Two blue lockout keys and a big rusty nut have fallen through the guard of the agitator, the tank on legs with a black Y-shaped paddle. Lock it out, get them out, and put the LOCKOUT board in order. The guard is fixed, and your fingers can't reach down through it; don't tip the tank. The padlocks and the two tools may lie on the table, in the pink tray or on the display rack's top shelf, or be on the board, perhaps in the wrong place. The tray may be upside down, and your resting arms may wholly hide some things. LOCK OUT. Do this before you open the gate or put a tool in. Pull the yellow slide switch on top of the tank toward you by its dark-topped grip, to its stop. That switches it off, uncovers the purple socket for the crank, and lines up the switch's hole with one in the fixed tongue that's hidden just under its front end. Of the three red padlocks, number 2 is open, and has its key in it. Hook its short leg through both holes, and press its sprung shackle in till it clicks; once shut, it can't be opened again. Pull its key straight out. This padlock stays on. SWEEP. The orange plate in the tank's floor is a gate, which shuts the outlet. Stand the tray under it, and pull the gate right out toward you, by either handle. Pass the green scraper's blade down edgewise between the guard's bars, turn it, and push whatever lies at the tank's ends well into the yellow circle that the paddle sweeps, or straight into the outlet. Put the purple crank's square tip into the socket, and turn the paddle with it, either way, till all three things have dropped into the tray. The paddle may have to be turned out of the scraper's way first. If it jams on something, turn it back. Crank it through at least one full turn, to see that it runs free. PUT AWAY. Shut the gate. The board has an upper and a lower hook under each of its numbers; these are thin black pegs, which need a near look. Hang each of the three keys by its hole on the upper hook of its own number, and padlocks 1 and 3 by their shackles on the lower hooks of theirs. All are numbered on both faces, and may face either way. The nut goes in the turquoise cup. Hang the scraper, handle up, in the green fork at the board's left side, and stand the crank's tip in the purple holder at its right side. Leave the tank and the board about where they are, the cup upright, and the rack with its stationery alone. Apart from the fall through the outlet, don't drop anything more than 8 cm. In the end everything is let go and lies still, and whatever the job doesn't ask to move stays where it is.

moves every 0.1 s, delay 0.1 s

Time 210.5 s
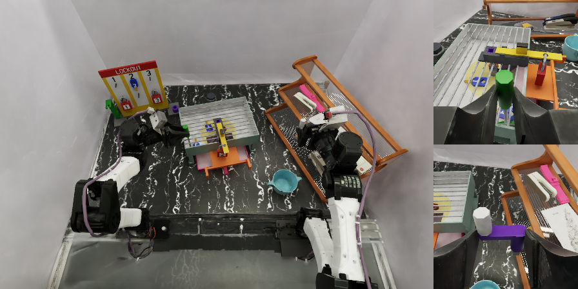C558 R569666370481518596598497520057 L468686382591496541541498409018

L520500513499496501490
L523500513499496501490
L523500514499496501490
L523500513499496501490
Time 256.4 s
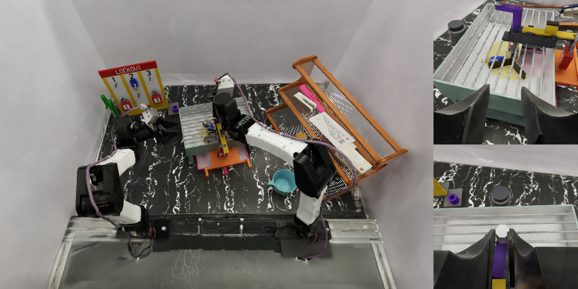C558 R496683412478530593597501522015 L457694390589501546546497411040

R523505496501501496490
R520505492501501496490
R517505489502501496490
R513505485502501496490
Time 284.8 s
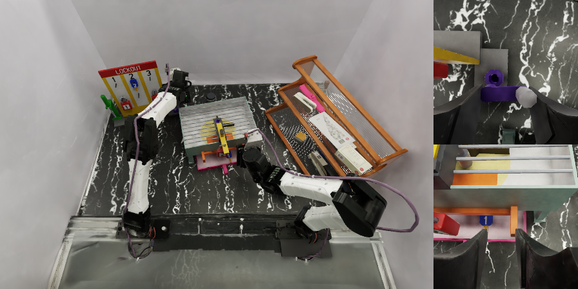C558 R518712371473538589596503527036 L445718444474563573595502532057

R501536467498504492500 L497494510503499499490
R498535476500506494500 L498494509503499499490
R494529485502507496500 L498494509503499499490
R490528487503506497500 L498494508503499499490
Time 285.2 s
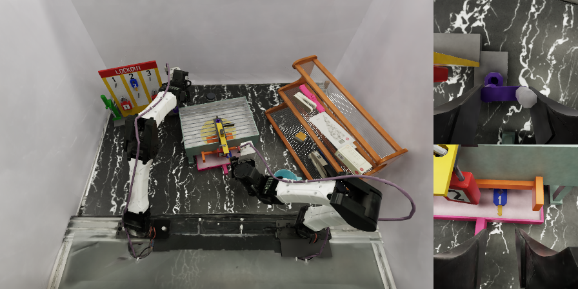C558 R513720363475540588596500528036 L445718445474563573595502532057

R487525487503505498500 L498494508503499499490
R490516490503505499500 L498494508503499499490
R491509494504505501500 L498494507503499499490
R492504495504505501500 L500494505
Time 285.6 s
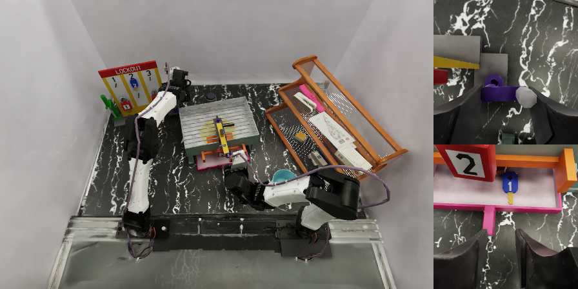C558 R507728359476540588596497528036 L445718446473563573594502533057

R494504496504504500500 L501494503
R497505496503504499500 L502495503
R498505496502503499500 L502495502
R499506496502503498500 L502496502
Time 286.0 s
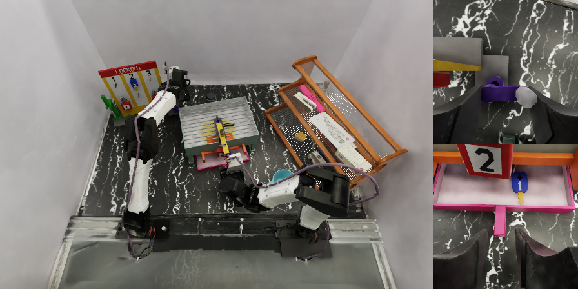C558 R504729358476538589596499527036 L444718446473562573594502533057

R498506495502503498500 L502496502
R500506495502503497500 L501497501
R503505496502503497500 L501497501
R505503497502503497500 L501498500
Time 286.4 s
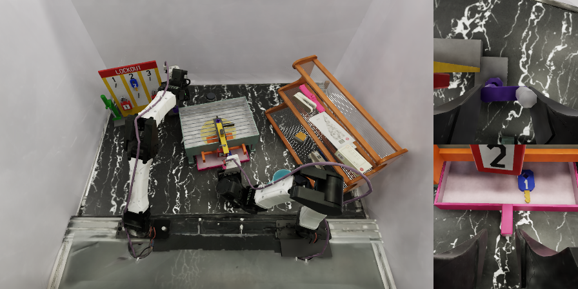C558 R501730357475537589596500527036 L445718447473562574594501533057

R507502498502503497500
R507503497502503497500
R507503497501502497500
R506504498501502496500
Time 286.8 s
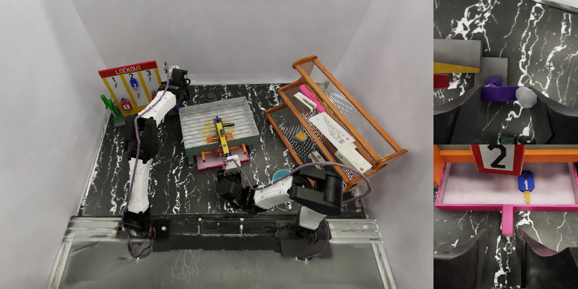C558 R501729357476536590597500525036 L445718447473562574594501533057

R506504499500502497500
R506504499500501497500
R504504499
R503503499
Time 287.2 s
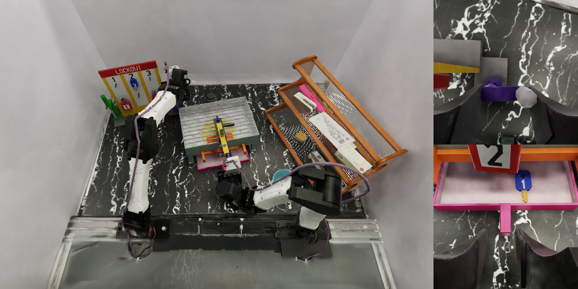C558 R502729357478535591597499524036 L445718447473562574594501533057

R503503499
R503503499
R502502499
R501502499
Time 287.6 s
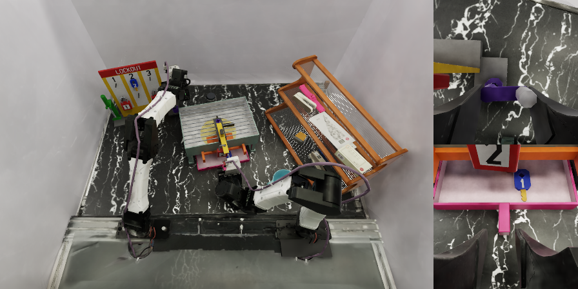C558 R503730357479536591597498524036 L445718447473562574594501533057

R501502499
R501502499
hold
hold
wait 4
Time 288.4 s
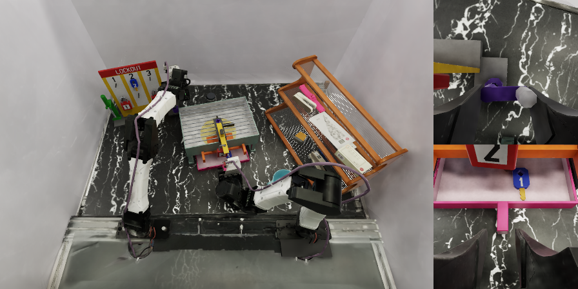C558 R503730357479536591597497524036 L445718447473562574594501533057

hold
R498504506 L500502500
R497507511 L500504501
R496508513 L500505501
R496508514 L500507501499500500490
R495504514 L500509501
R494503513 L500511501
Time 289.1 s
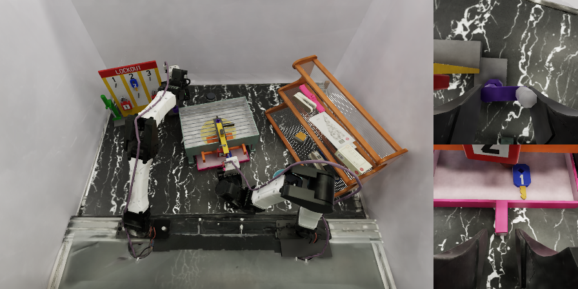C558 R503734359479538590597495524036 L445717447473561574594501533057

R494502511 L500512501498500500490
R494503509 L500514501497500501490
R495503508 L500517501497500501490
R495504507 L501518501496500501490
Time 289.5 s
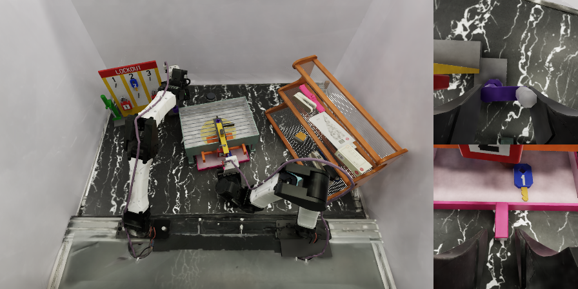C558 R502737360479538590597495525036 L445717447473561574594500533057

R497501506 L500518501496500501490
R497499506 L500518501496500501490
R498497506 L500517501497500501490
R498497505 L500516501497500501490
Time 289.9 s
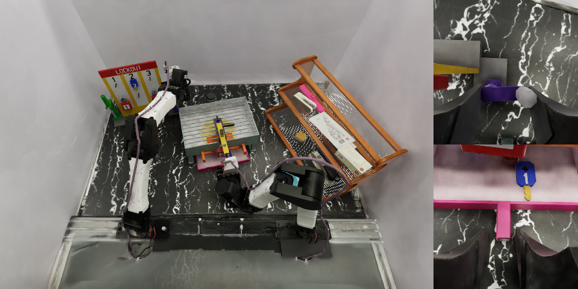C558 R502738360478537590597496525036 L445718447473561574594501533057

R499498505 L500516501497500501490
R499498505 L500514501
R499498505 L500509501
R499499503 L500502500
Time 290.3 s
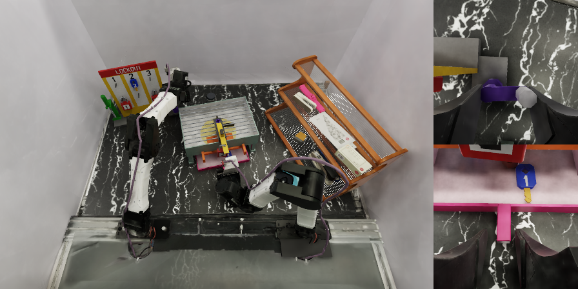C558 R502737361478537590597497525036 L445723448473563572594502533057

L500497500
L500496500
L500496500
L500496500
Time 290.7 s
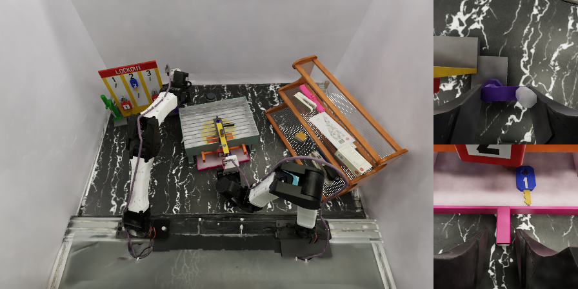C558 R502737362478536590597497525036 L445723448473563572594502533057

L500497500
L500498500
hold
hold
L500498500
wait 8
R500500500500500500464 L501501500
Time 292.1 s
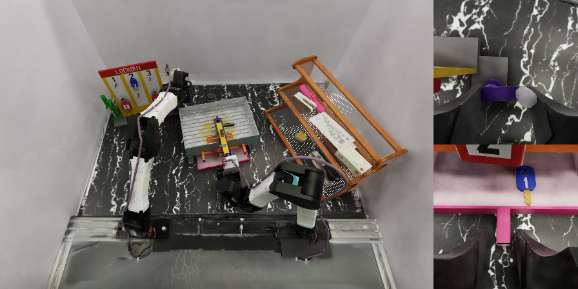C558 R502737362478536590597497525036 L445722448473563572594503534057

R500500500500500500464 L501504500499500500490
R500500500500500500476 L500507500
R500500500500500500485 L500509500
R500500500500500500485 L500509500
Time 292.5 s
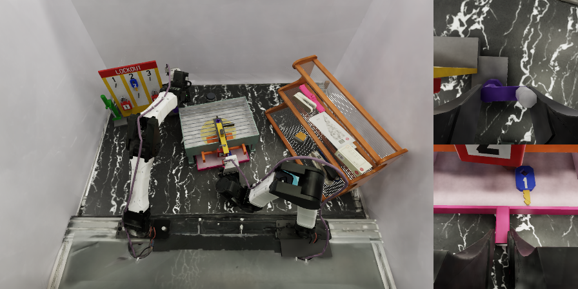C558 R502737362478536591597497525016 L445722448473563572594503534057

R500500500500500500485 L500509500
L500509500
L500509500
L500509500
L500509500
L500509500
L500509500
L501508500
L501508500
L500508500
L500506500
L500504500
hold
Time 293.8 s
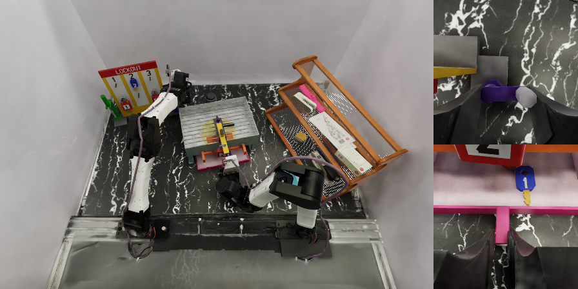C558 R502737362478536591597497525016 L444724448472564572594503534057

hold
R500500496 L500502500499500500524
R501499493 L500502500499500500524
R503499488 L500502500499500500523
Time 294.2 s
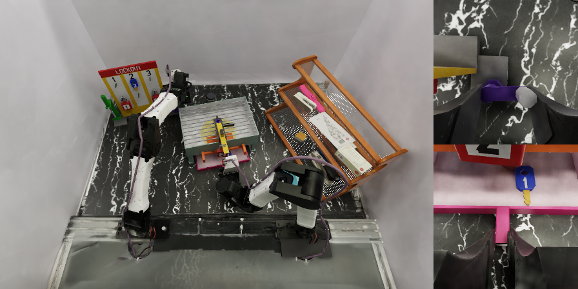C558 R502737362478536591597497525016 L444724448472564572594503534077

R505499484
R506498478499501500490 L503488492
R509498474 L505477486
R511498472497501499490 L505466476
